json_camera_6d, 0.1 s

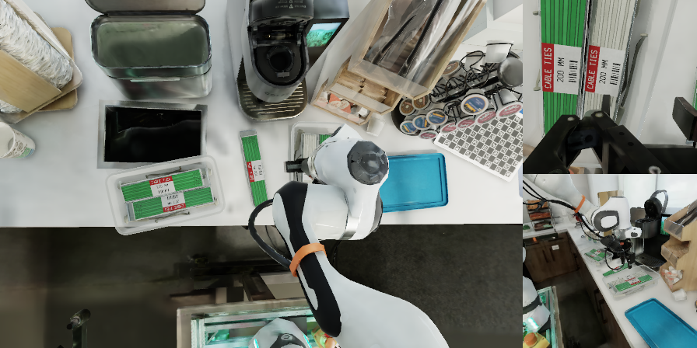R 110 -24 823, -16 -3 99, -98 8 -16, 62. Camera 891, 16 -6 -98
{"arm": {"position": [0.110, -0.024, 0.823], "rotation": [0.075, 0.996, 0.039, -0.984, 0.080, -0.160], "gripper": 0.062}}

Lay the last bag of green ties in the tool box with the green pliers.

{"arm": {"position": [0.061, -0.016, 0.815], "rotation": [0.101, 0.986, 0.130, -0.978, 0.123, -0.170], "gripper": 0.062}}
